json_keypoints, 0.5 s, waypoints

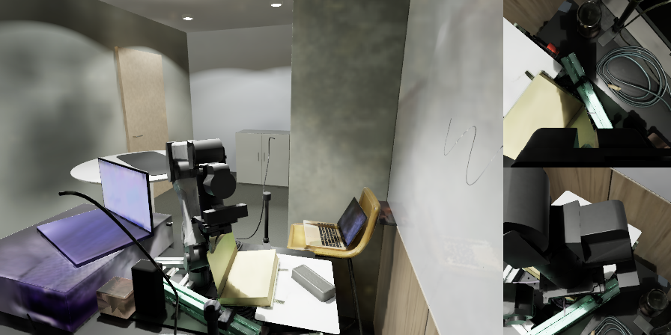R 87 -87 206, 16 -15 -98, -71 -70 0, 0. Camera 367 -680 585, -27 93 -25, 96 28 0
{"arm": {"points": [67.5, -68.8, 322.6, 93.7, -80.3, 205.6, 79.4, -94.4, 205.5]}}

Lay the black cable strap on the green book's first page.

{"arm": {"points": [141.2, -125.1, 269.8, 153.0, -128.3, 150.0, 133.5, -132.7, 149.9]}}
